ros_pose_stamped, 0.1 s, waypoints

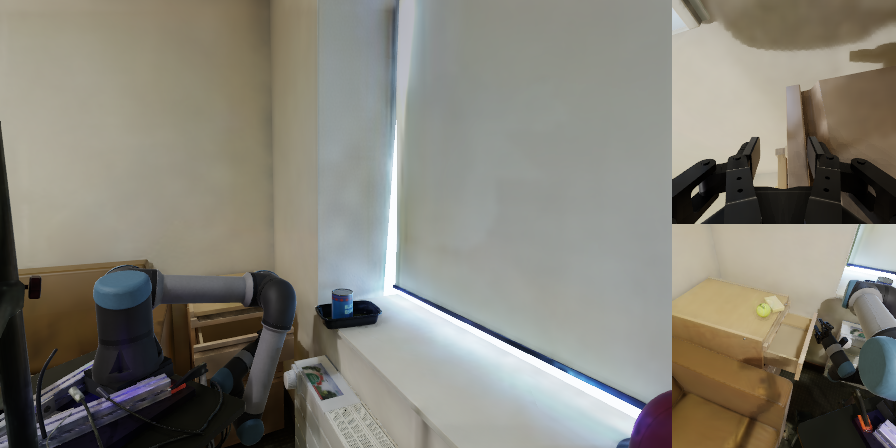R 547 -14 -78, 99 4 16, 15 20 -97, 43. Camera -458 -813 531, 88 45 -13, 46 -89 1
pose: {position: {x: 0.5470, y: -0.0135, z: -0.0784}, orientation: {x: -0.422, y: 0.493, z: -0.469, w: 0.599}}
gripper: {position: 0.0427}

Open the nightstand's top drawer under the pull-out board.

pose: {position: {x: 0.5346, y: -0.0343, z: -0.0833}, orientation: {x: -0.416, y: 0.492, z: -0.473, w: 0.601}}
gripper: {position: 0.0428}
